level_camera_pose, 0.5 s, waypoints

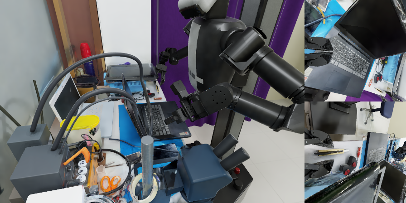R 42 629 1241, -18 56 -81, -96 -30 1, 33. L 69 561 709, -44 72 53, 77 0 64, 0. Camera 665, 0 53 85, 100 0 0
R510657560482556419404470501033 L517640427456572553577500564000

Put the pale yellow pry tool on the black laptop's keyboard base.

R510661557482555419405470501034
